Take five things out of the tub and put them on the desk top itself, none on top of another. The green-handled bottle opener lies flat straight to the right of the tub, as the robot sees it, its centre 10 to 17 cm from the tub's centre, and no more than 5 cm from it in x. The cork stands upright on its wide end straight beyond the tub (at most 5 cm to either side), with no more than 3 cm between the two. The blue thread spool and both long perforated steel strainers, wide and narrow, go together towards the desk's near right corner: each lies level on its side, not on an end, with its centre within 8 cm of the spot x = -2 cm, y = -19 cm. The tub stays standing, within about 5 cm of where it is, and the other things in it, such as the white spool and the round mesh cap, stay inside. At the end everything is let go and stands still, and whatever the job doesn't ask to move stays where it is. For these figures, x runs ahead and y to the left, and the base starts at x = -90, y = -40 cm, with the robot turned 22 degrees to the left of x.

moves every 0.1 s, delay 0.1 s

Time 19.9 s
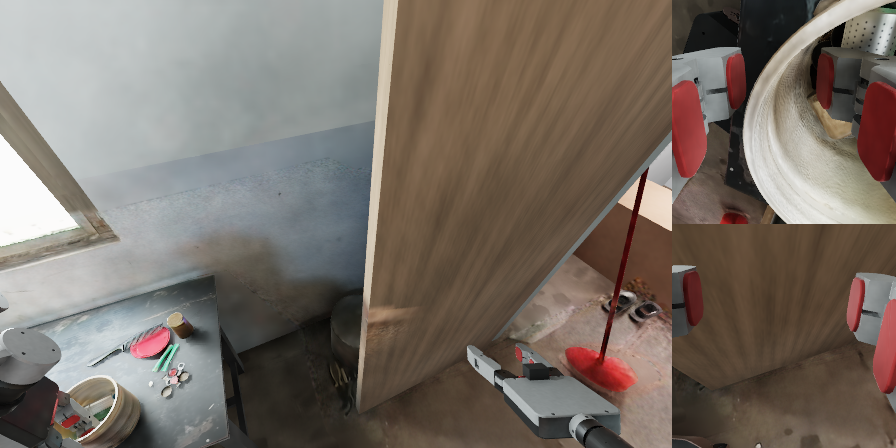C544 R607685327501567574600498501106e614608191 L363708283529594482446531578059e386600274 E500545

L499492507501491501509
L500487503501495500509
L500479502
L500471501
L500465502
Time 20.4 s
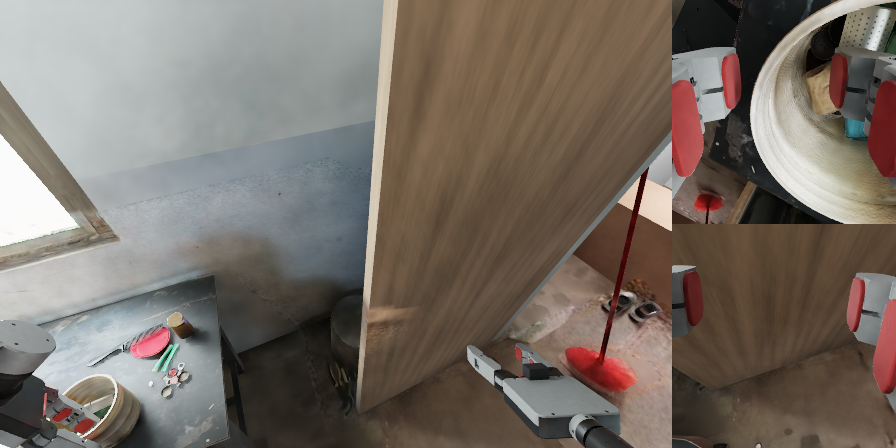C544 R607685327501567574600498501106e614608191 L362700286530594487437531572070e386598276 E500545

L500460501
L497465505500501504500
L495472509500501508500
L491485519500503519507
L487495527499504529506
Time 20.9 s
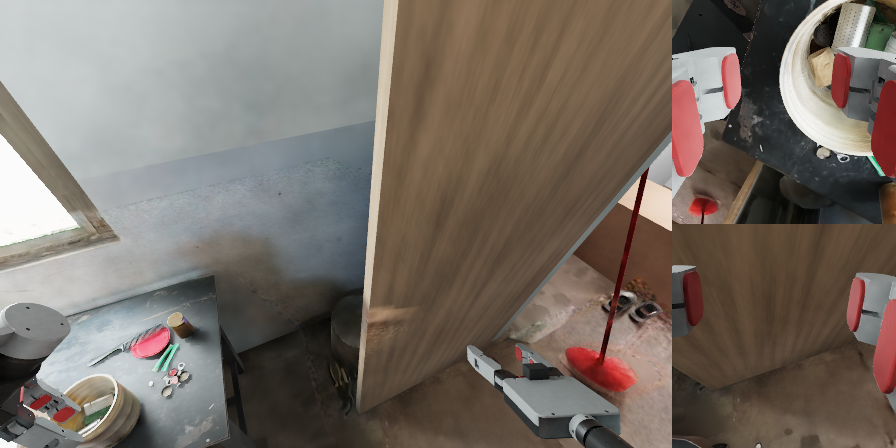C544 R607685327501567574600498501106e614608191 L360683288520597486435524572073e394596280 E500545

L491498527499504527505
L492499524499504524506
L497500512499503512500
L503501503
hold
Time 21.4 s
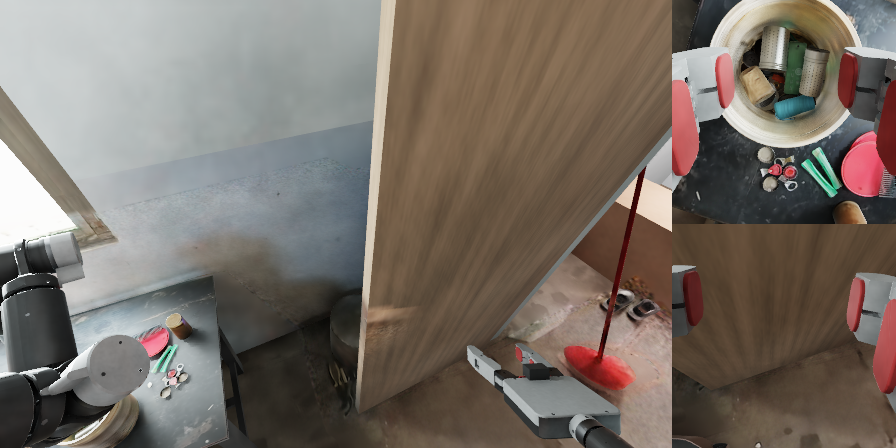C544 R607685327501567574600498501106e614608191 L355681299481597485435499576081e418600277 E500545

hold
hold
hold
hold
hold
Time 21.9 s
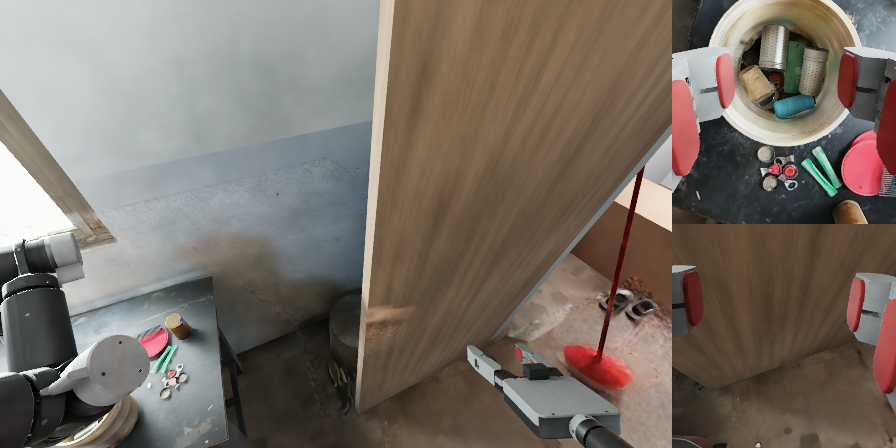C544 R607685327501567574600498501106e614608191 L355681299481597485434499575080e418600277 E500545

hold
hold
hold
hold
hold
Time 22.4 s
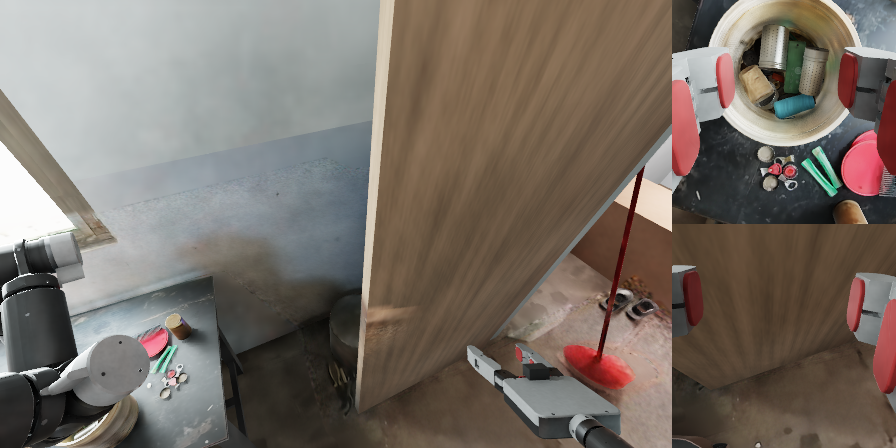C544 R607685327501567574600498501106e614608191 L355681299481597485434499576080e418600277 E500545

hold
hold
hold
hold
hold
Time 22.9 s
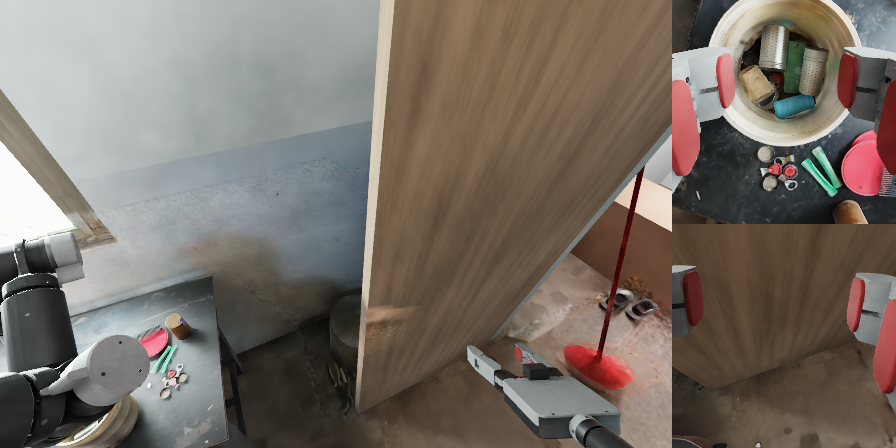C544 R607685327501567574600498501106e614608191 L355681299481597485434499576080e417600278 E500545

hold
hold
L499503496499505494481
L499506493498510488482
L497507492497511488483
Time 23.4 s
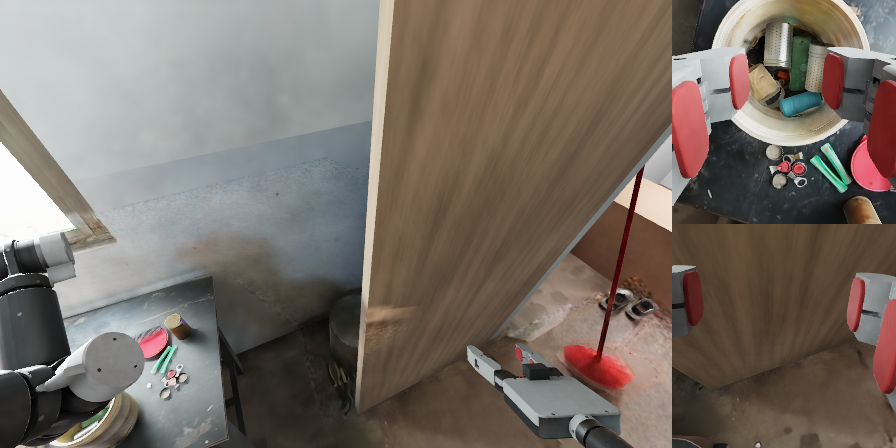C544 R607685327501567574600498501106e614608191 L355682298487598484439505579059e414600278 E500545

L498508493497511488483
L498516495498506493500
L497523497
L500530498
L501534499
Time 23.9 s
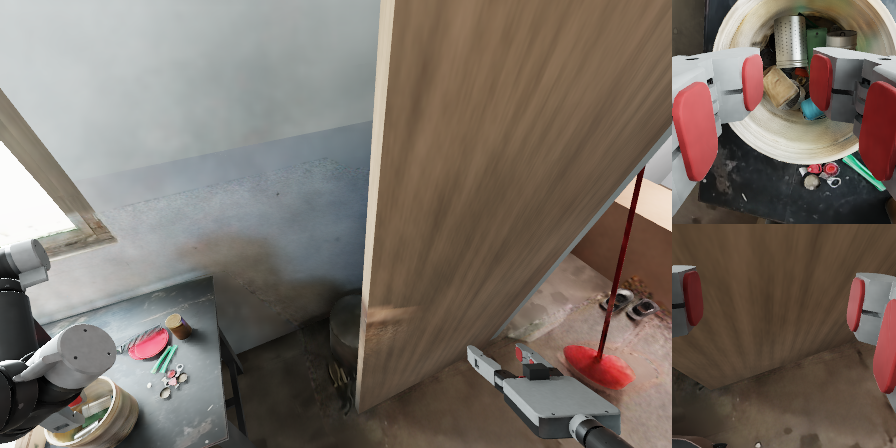C544 R607685327501567574600498501106e614608191 L354691296498598482451515586040e404601278 E500545

L501532497
L500530497
L500524495497500501500
L501520494495501502500
L501510497497501501500
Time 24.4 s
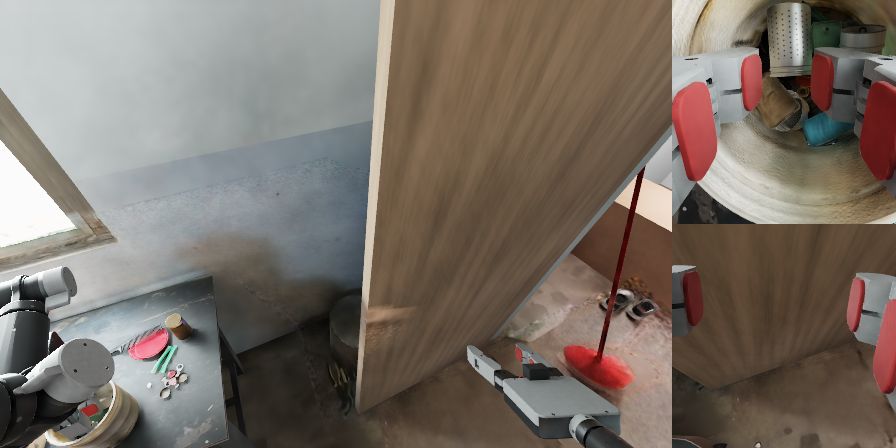C544 R607685327501567574600498501106e614608191 L355707294498598479450517585040e403604275 E500545

L500502498
hold
hold
hold
hold
hold
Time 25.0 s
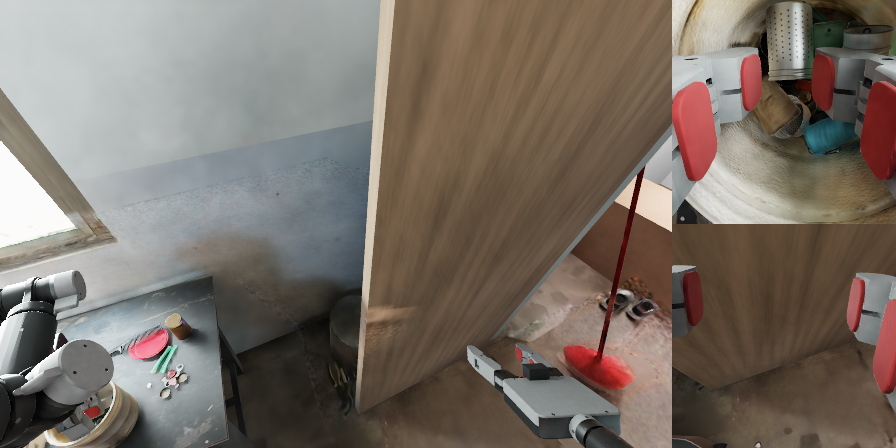C544 R607685327501567574600498501106e614608191 L355709294497597478451518585041e402604275 E500545

hold
hold
L500503500
L500505500
L499506500
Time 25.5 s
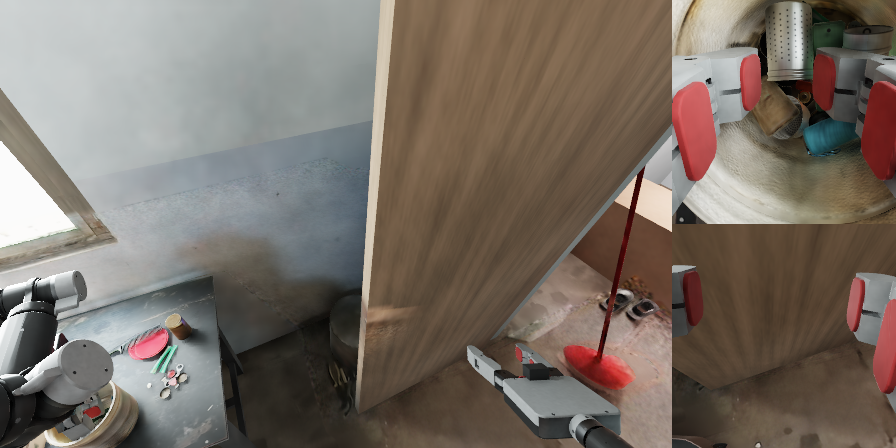C544 R607685327501567574600498501106e614608191 L355710294497597478451518585043e402604275 E500545

L499506501
L499506500
L500506500
L500503500500500501485
L500501500500500501484
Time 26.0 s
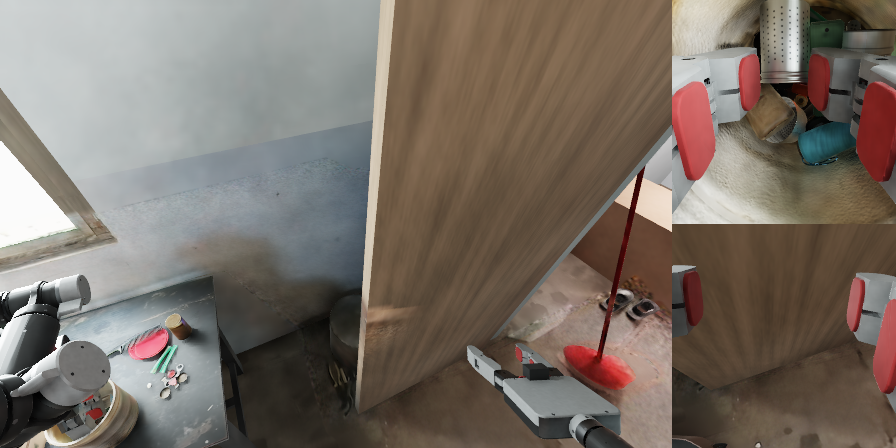C544 R607685327501567574600498501106e614608191 L354712294496597477451518585036e401604275 E500545

hold
L499500500
hold
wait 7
L501495501
L501490502
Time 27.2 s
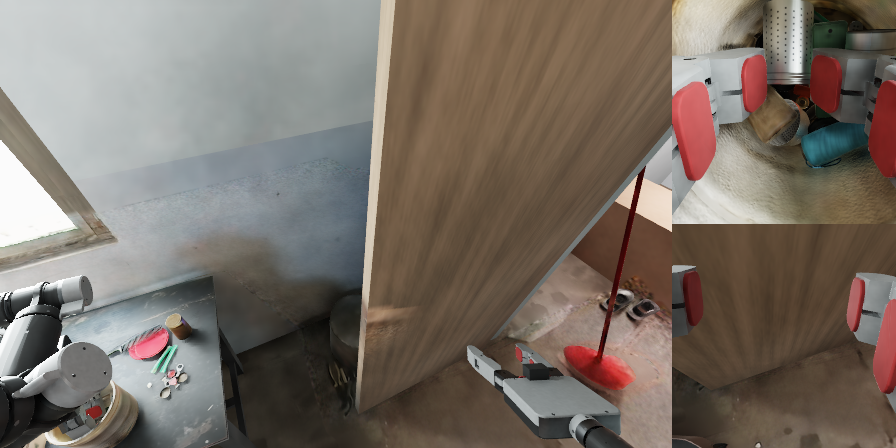C544 R607685327501567574600498501106e614608191 L354712294496597477451518585028e401604275 E500545

L501484504
L501478505
L501476506
L501476506
L502470507
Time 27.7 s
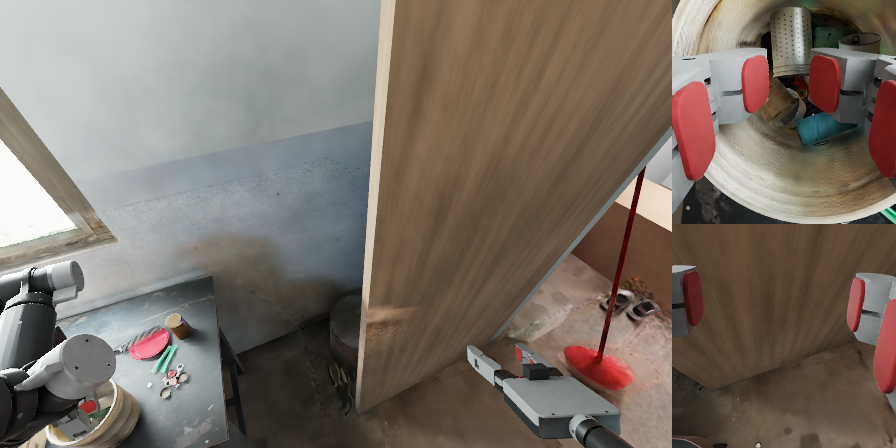C544 R607685327501567574600498501106e614608191 L355702295496597477450518585024e403602277 E500545

L502464508
L502461508
L503460509
L502466508
L502472507
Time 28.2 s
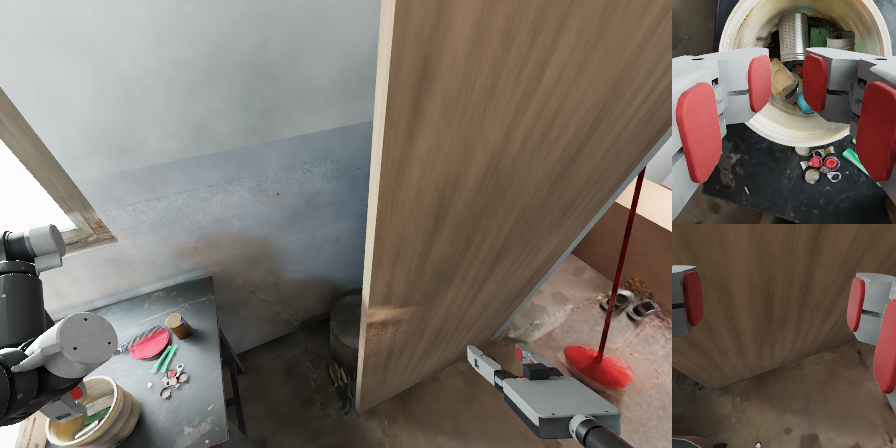C544 R607685327501567574600498501106e614608191 L357683299496597477450518585027e404596283 E500545

L501486504
L500496502
hold
hold
hold
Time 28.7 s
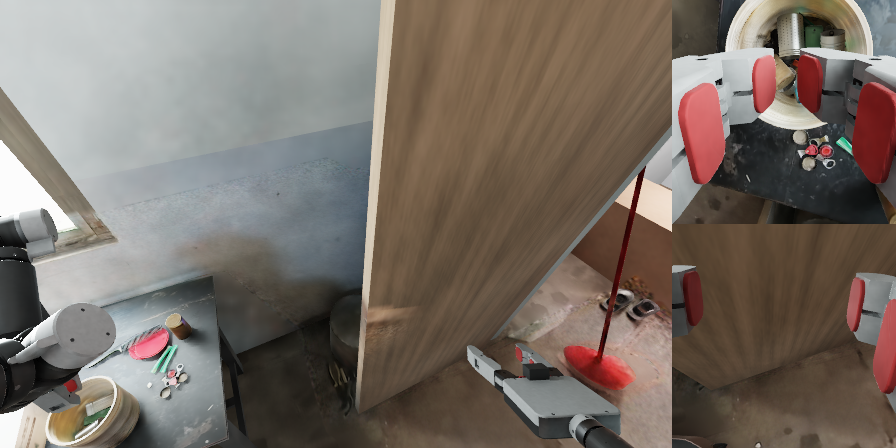C544 R607685327501567574600498501106e614608191 L357677300496597478450518585024e404594285 E500545

hold
hold
hold
hold
hold
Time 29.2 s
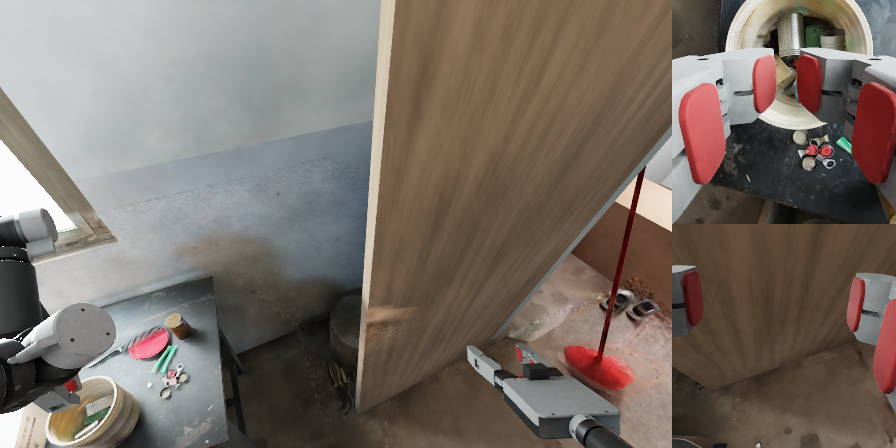C544 R607685327501567574600498501106e614608191 L357677300496597478451518585022e404594285 E500545

hold
hold
hold
hold
hold
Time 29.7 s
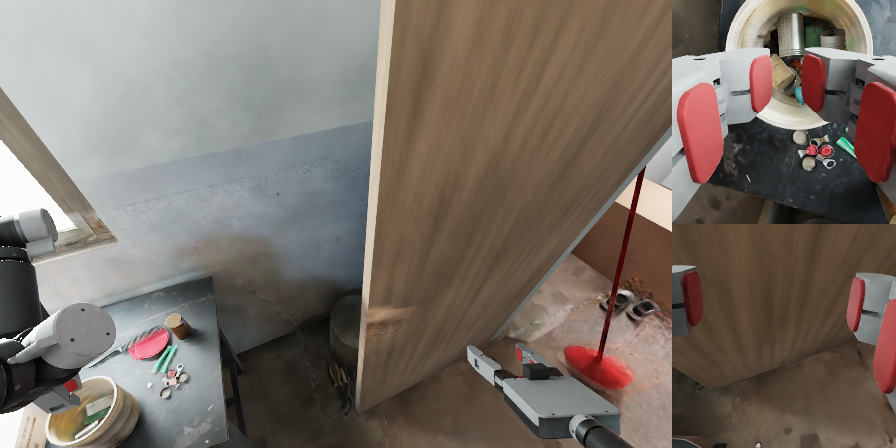C544 R607685327501567574600498501106e614608191 L357677300496597478451518585025e404594285 E500545

hold
hold
hold
hold
hold
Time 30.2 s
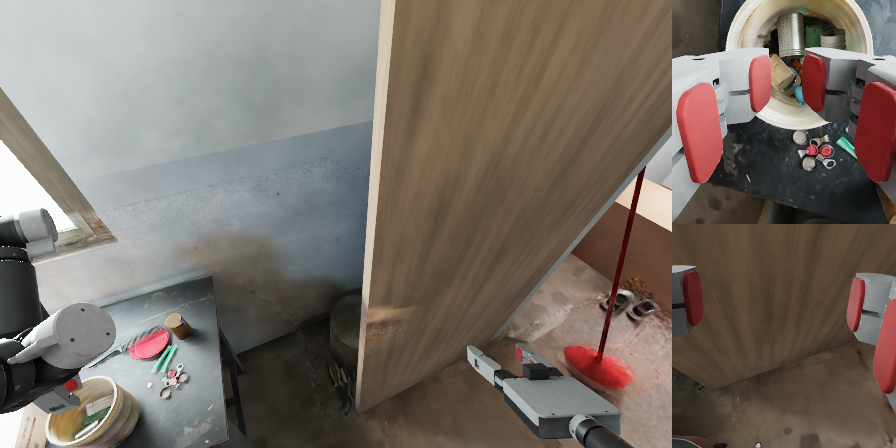C544 R607685327501567574600498501106e614608191 L357677300496597478451518585027e404594285 E500545

hold
hold
hold
hold
hold
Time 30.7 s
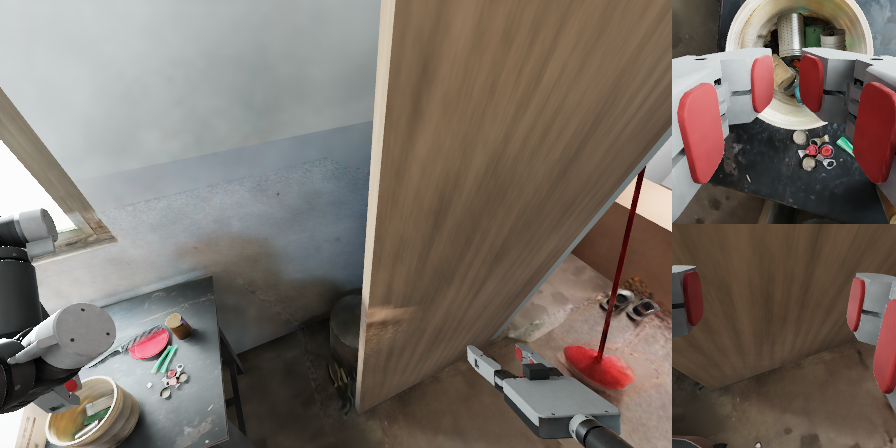C544 R607685327501567574600498501106e614608191 L357677300496597478451518585026e405594285 E500545

hold
hold
L499503499502499503517
L497506498504498506519
L497508497504497507523
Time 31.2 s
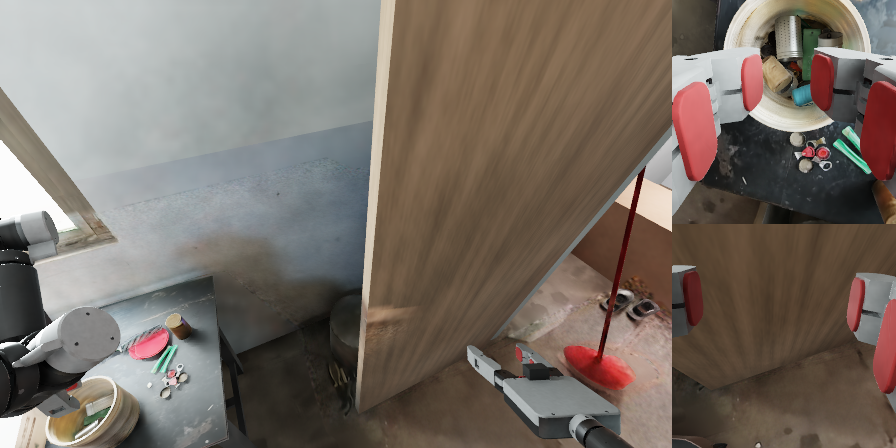C544 R607685327501567574600498501106e614608191 L356678300493598480449514585042e407595283 E500545

L496507496504497507518
L497507496504497507523
L497508497504497508517
L499505498503499504505
L502502498
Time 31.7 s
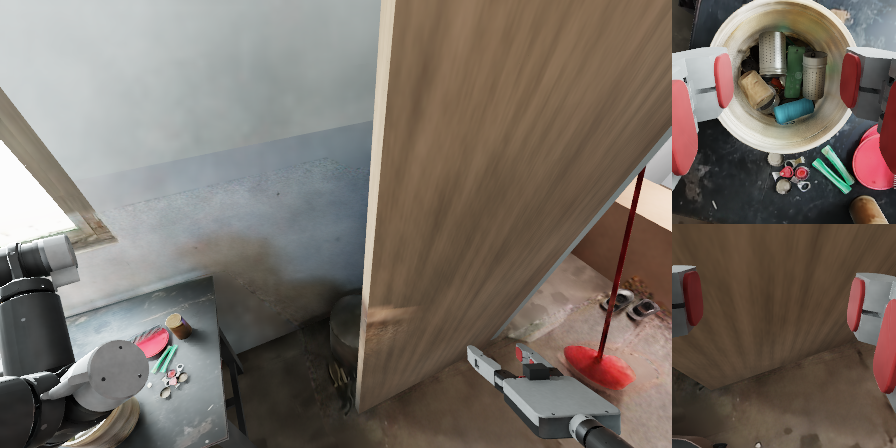C544 R607685327501567574600498501106e614608191 L354681298481597486444500583080e417602276 E500545

hold
hold
hold
hold
hold
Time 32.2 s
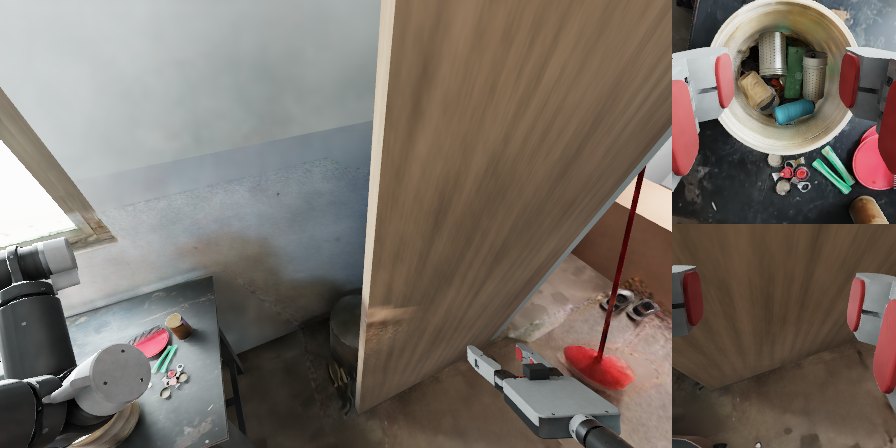C544 R607685327501567574600498501106e614608191 L354681298480597487444500583080e418602275 E500545

hold
hold
hold
hold
L501503498499500493481
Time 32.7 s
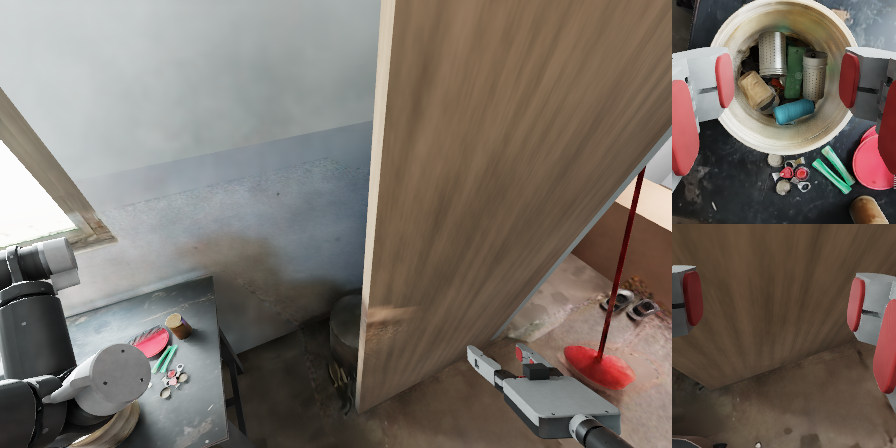C544 R607685327501567574600498501106e614608191 L354681298481597487444500583080e416602276 E500545

L502506496498501486482
L500506497498501485483
L500507497498501485485
L498515498499501492500
L498524499
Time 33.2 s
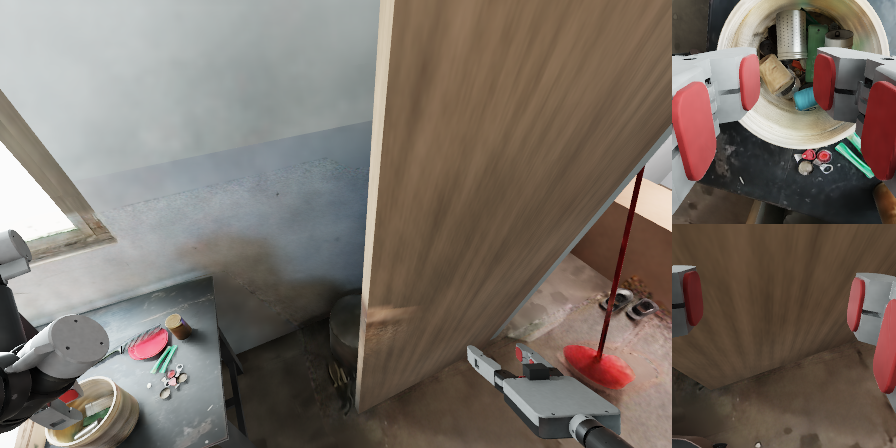C544 R607685327501567574600498501106e614608191 L355686297502599484448515584044e401598280 E500545

L500531498
L500534498
L501532498499500501500
L500529497499500502500
L501524496497501505500
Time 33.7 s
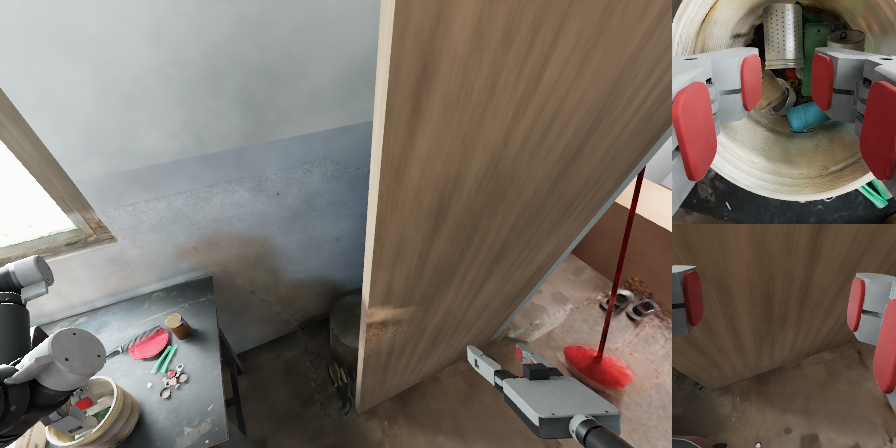C544 R607685327501567574600498501106e614608191 L354702297502599484447515584042e400602277 E500545

L501520494495502507500
L501511497497501504500
L501503499
hold
hold
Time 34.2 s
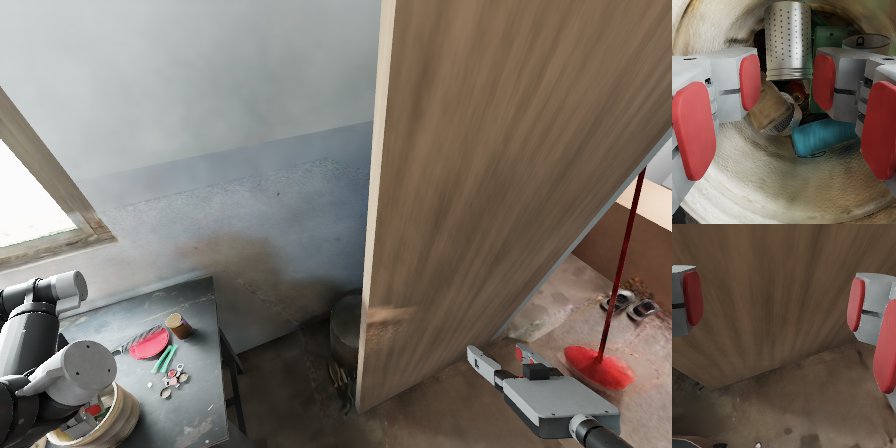C544 R607685327501567574600498501106e614608191 L355709295496598479447516583042e403604275 E500545

hold
hold
hold
hold
hold
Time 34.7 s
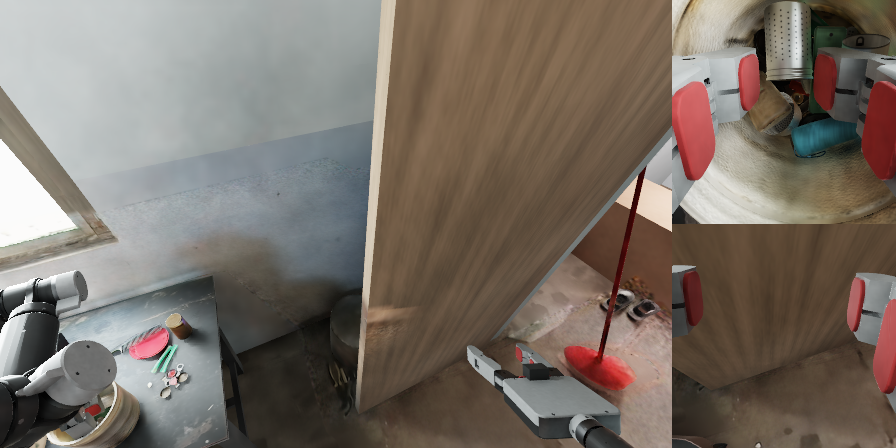C544 R607685327501567574600498501106e614608191 L355709295496598479447516583044e403604275 E500545

hold
hold
hold
hold
hold
hold
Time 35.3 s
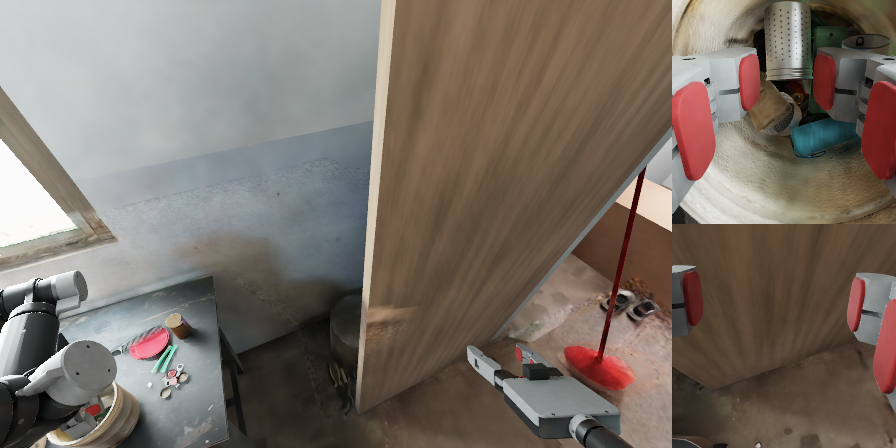C544 R607685327501567574600498501106e614608191 L355709295496598479447516583044e403604275 E500545

hold
hold
hold
hold
hold
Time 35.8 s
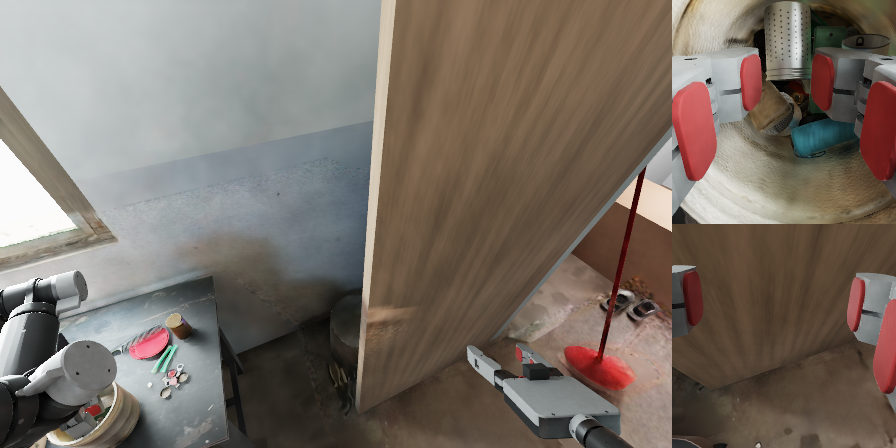C544 R607685327501567574600498501106e614608191 L355709295496598479447516583041e403604275 E500545

hold
hold
hold
L499503500
L499506500
L499506499
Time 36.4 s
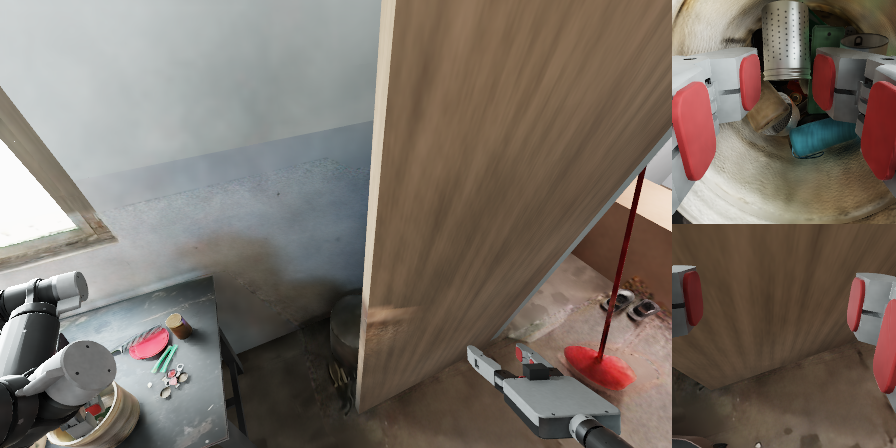C544 R607685327501567574600498501106e614608191 L355710295496598479447515583042e403604275 E500545

L500507499501500501500
L500505500
L500503499
L500503500
L500503500
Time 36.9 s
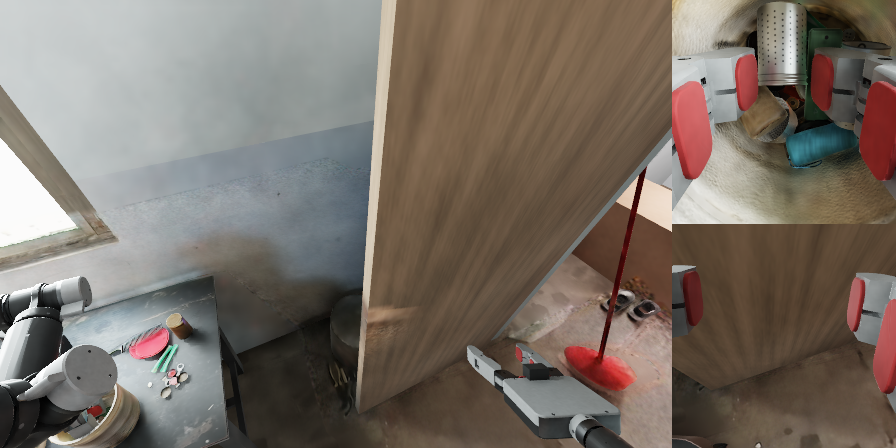C544 R607685327501567574600498501106e614608191 L354712295494598480448514584043e404605274 E500545

L501503497
hold
hold
hold
L500501500500500500488
L500501499500500500488
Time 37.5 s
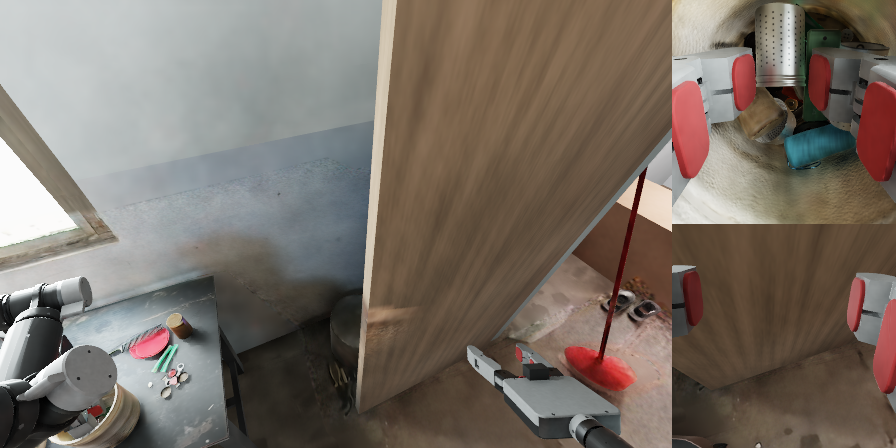C544 R607685327501567574600498501106e614608191 L354712296494598480448514584038e403605274 E500545

L501502496499500499506
hold
hold
hold
hold
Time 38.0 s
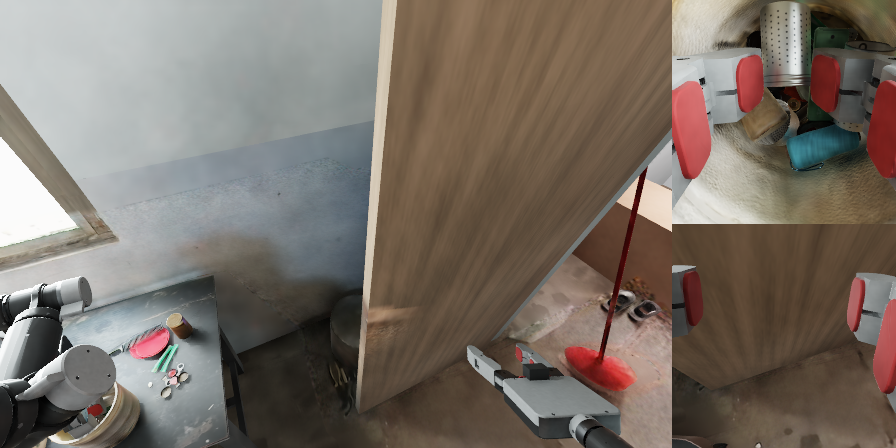C544 R607685327501567574600498501106e614608191 L354713296495598480448514584031e403605274 E500545

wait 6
L500497501
L500495501
L500494502501499499500
L500494503502499498500
L500493504504500499500
L500492503505500499500
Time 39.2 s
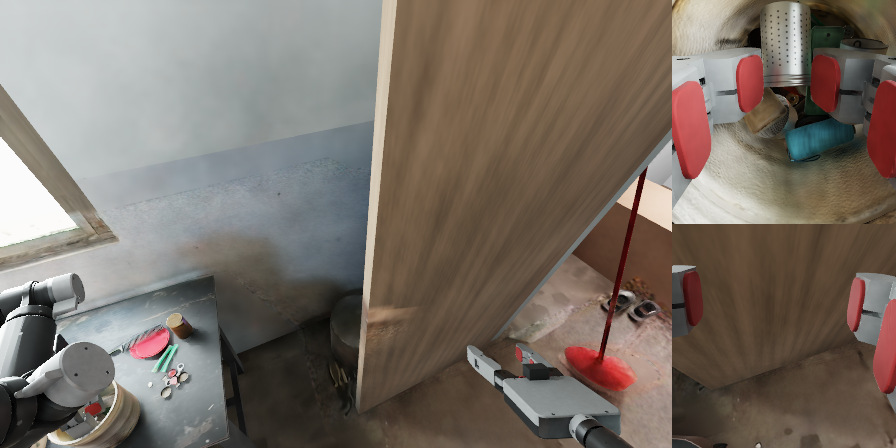C544 R607685327501567574600498501106e614608191 L354710296496598482448513584031e403605274 E500545

L500491503507499497500
L499490504509499497500
L499495501505499499500
hold
hold
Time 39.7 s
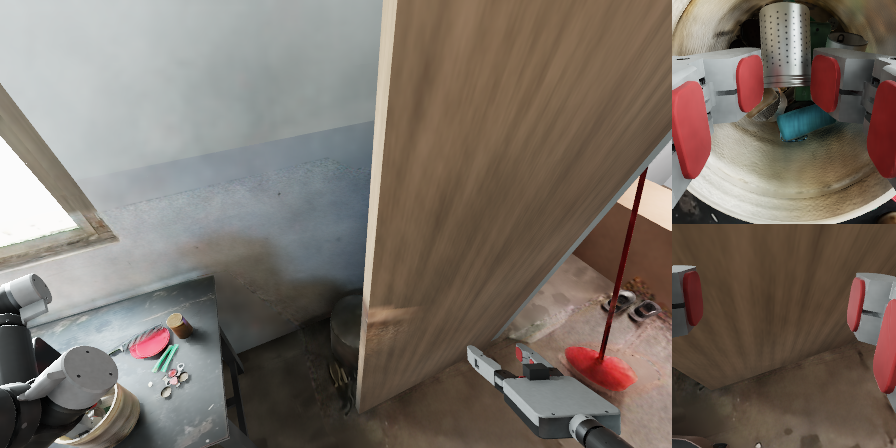C544 R607685327501567574600498501106e614608191 L354706298500600493447506585031e405606272 E500545

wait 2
L502489503502500500500
L503478505504500500500
L503475505505500500500
L504474506505500500500
L502471504503516500500
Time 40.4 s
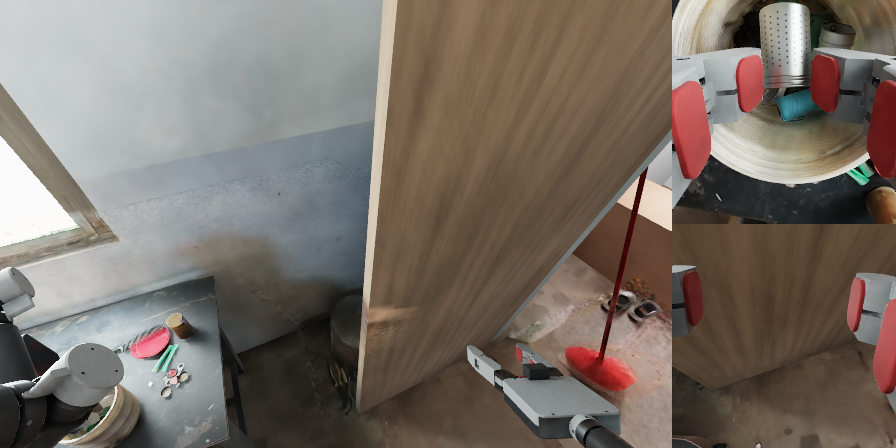C544 R607685327501567574600498501106e614608191 L355697299500600498447501585031e407605272 E500545

L501469503501532500500
L501471502500536500500
L502472501500537500500
L509478502501538501500
L516485504501538502500
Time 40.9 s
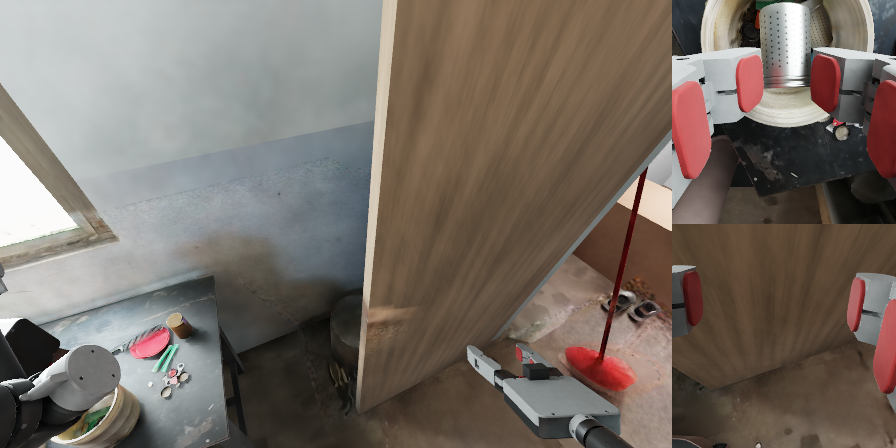C544 R607685327501567574600498501106e614608191 L358682300501600500506500600031e405605273 E500545

L526493505501537501500
L533499506501538501500
L535501506501538502500
L536502506501538502500
L535504503501538501500
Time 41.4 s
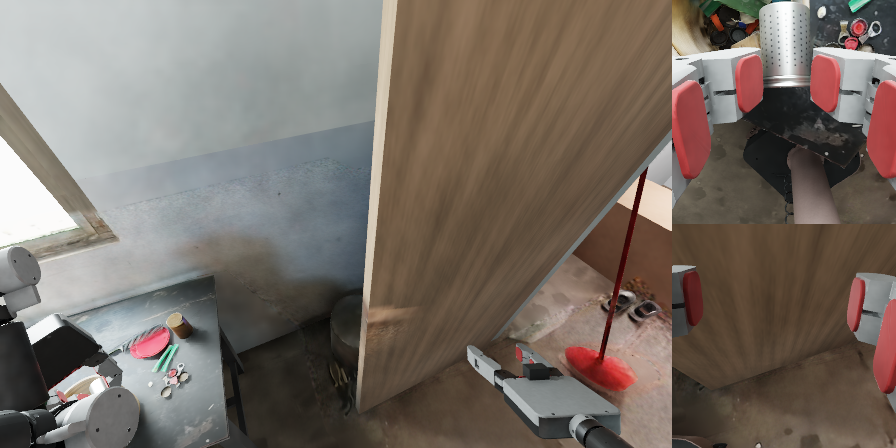C544 R607685327501567574600498501106e614608191 L373679303498600503571500570031e412610266 E500545

L533506501501538501500
L531514494504537501500
L529521486507537500500
L526526480507537499500
L523529477507537499500
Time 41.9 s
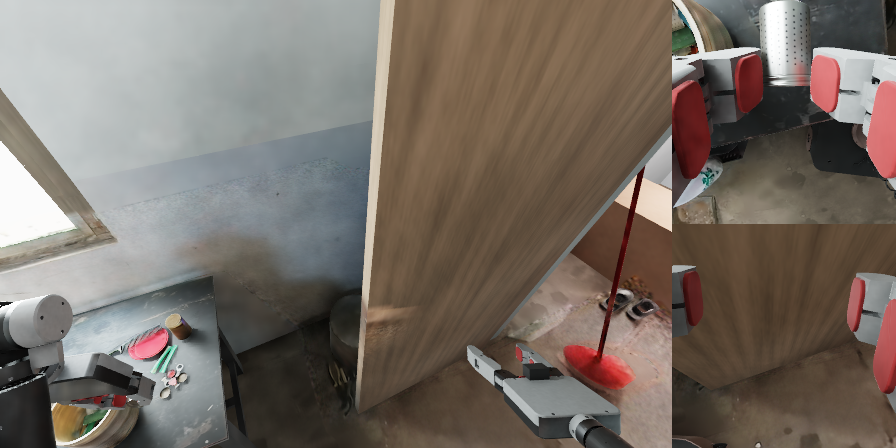C544 R607685327501567574600498501106e614608191 L390686301501599512600499504031e418617249 E500545

L523531475506536499500
L526533475507537498500
L518531481505525498500
L510529489503515499500e487504464
L504529492502508499500e483504469
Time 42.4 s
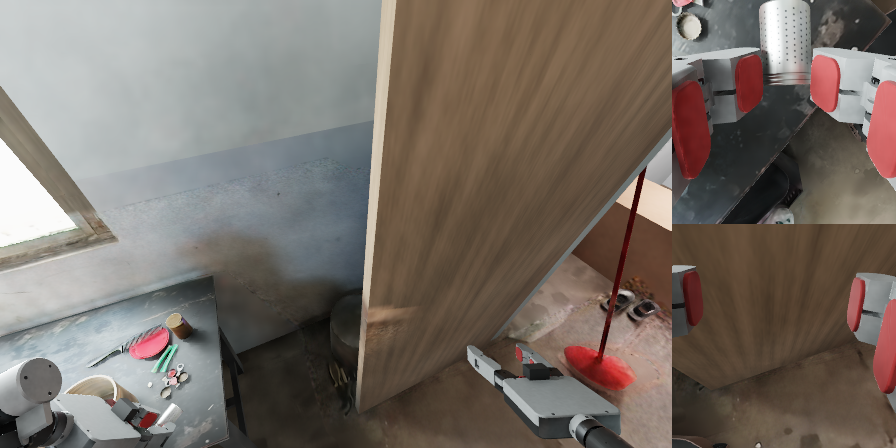C544 R607685327501567574600498501106e614608191 L401702292513597521584501446031e430616231 E500545

L501529494
L500525496
L500521497500500499500e488501485
L500514499e486502486
L498509498
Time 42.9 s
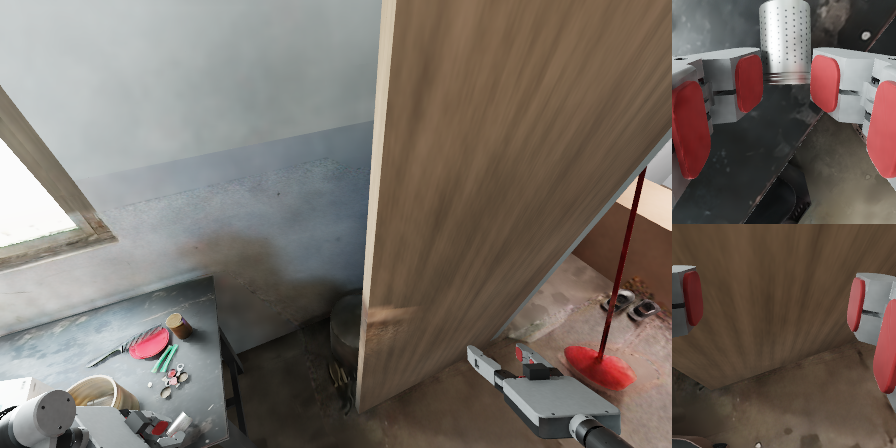C544 R607685327501567574600498501106e614608191 L402715290515596522582500443031e424617221 E500545

L500507500
L500506500
L500503499e495500493
Le495500493
hold
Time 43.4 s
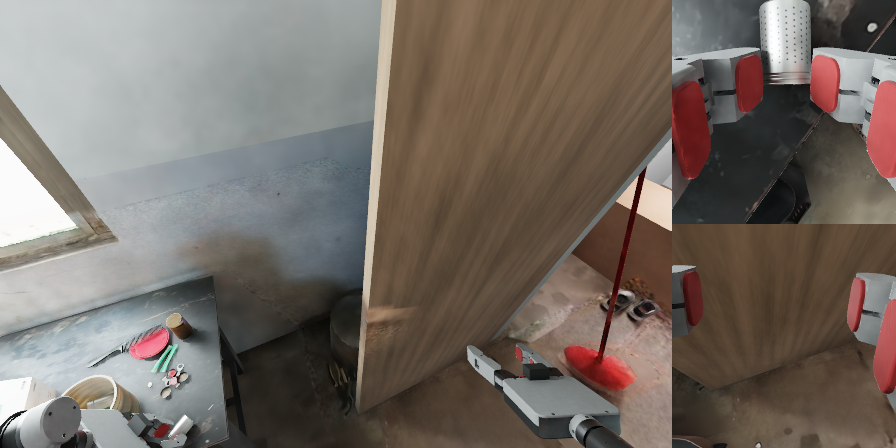C544 R607685327501567574600498501106e614608191 L402719290515596522582500442031e421617219 E500545

hold
hold
L500500501501500501508
L500500501500500501508
hold
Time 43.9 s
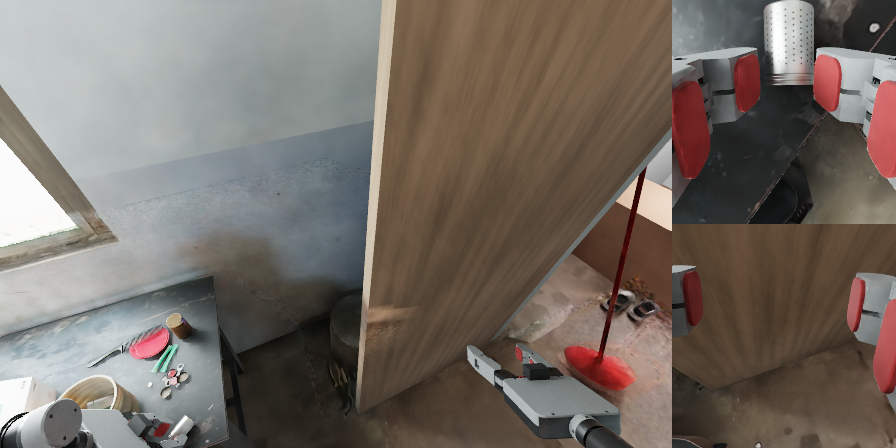C544 R607685327501567574600498501106e614608191 L401719290515596522582501442036e421617218 E500545

hold
hold
hold
hold
hold
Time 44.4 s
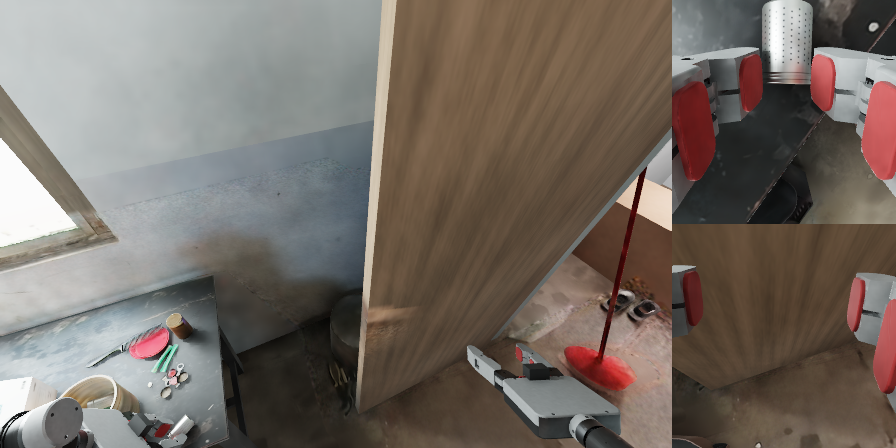C544 R607685327501567574600498501106e614608191 L401718290514597522582501442038e421617218 E500545

hold
L500500500500500500506
L500500499500500500507
hold
hold
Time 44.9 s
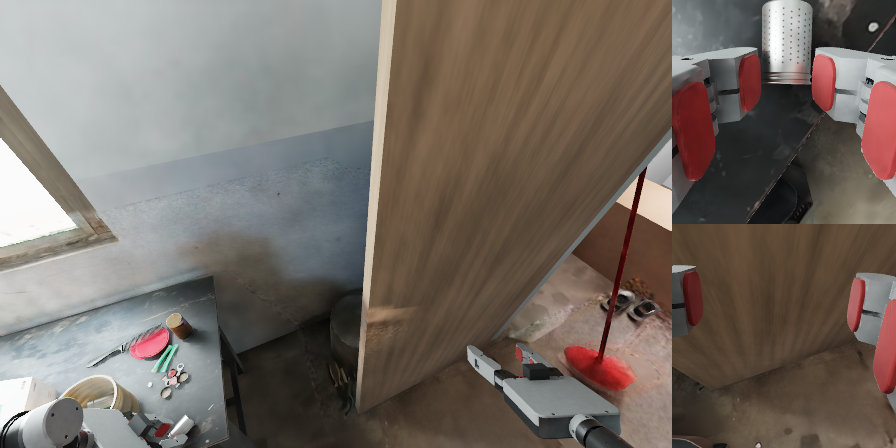C544 R607685327501567574600498501106e614608191 L402718290514597522582501442041e421617218 E500545

hold
hold
L500500500500500500507
L500500500500500500506
hold
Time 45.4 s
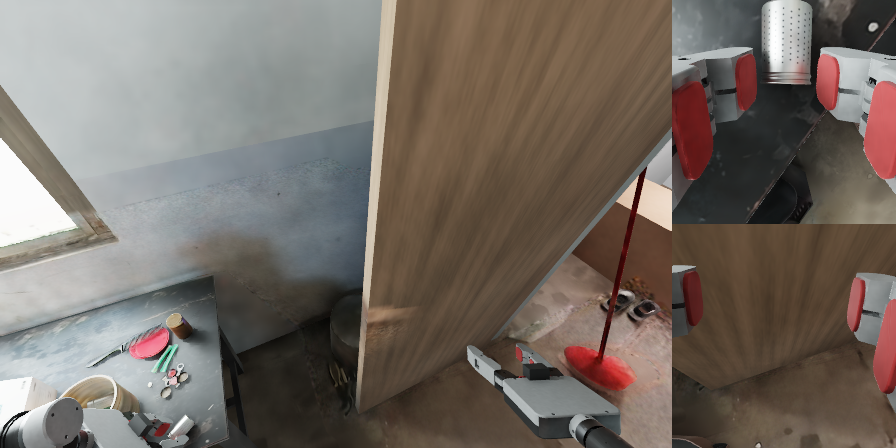C544 R607685327501567574600498501106e614608191 L402718290514597522582501442047e421617218 E500545

hold
hold
hold
hold
hold
hold
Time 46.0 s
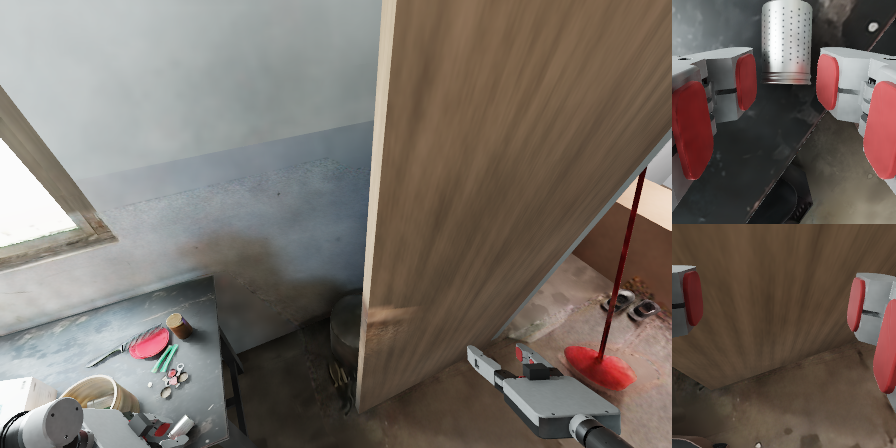C544 R607685327501567574600498501106e614608191 L402718290514597522582501442048e421617218 E500545

hold
hold
hold
hold
hold
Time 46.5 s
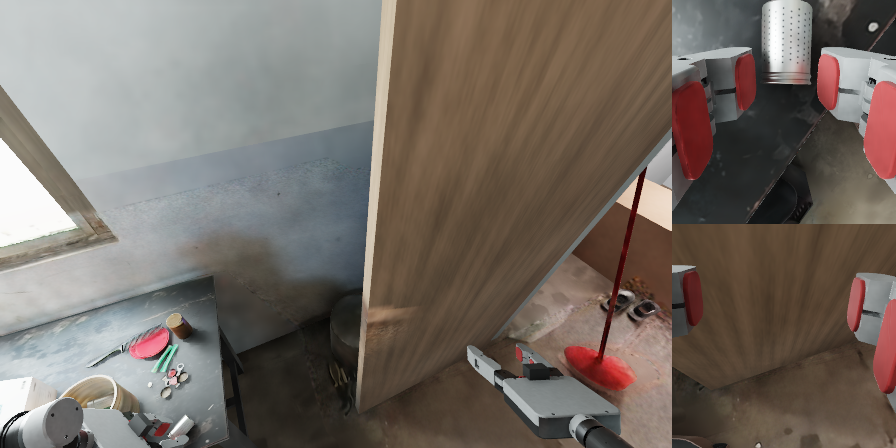C544 R607685327501567574600498501106e614608191 L402718290514597522582501442049e421617218 E500545

hold
hold
hold
hold
hold
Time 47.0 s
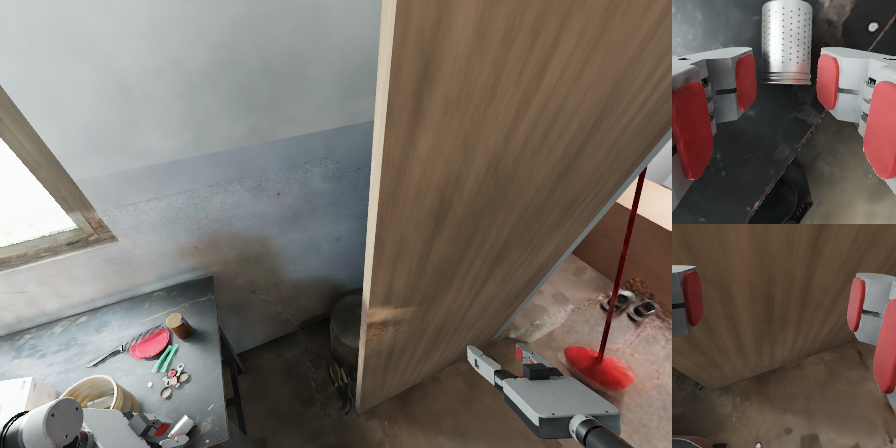C544 R607685327501567574600498501106e614608191 L402718290514597522582501442049e421617218 E500545

hold
hold
hold
hold
hold
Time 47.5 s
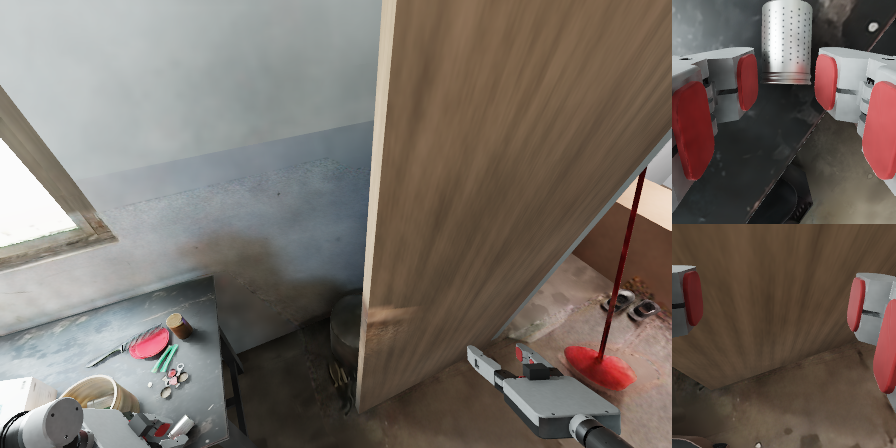C544 R607685327501567574600498501106e614608191 L402718290514597522582501442047e421617218 E500545

hold
L500499500500500500506
L500499500500500500505
L499491499
L498482498e494500495
